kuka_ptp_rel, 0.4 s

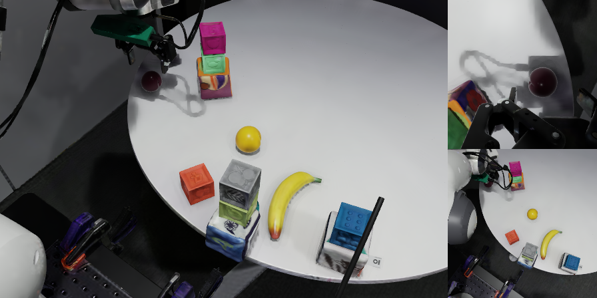R joints 17 40 11 -100 -11 139 20, 593 293 69, -1 -1 -100, -23 97 0, 88. Camera 17 -341 754, 53 37 -77, 58 -82 0

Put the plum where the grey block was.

PTP_REL {A1 0.52, A2 3.00, A3 -0.74, A4 0.29, A5 -0.47, A6 2.70, A7 0.23}
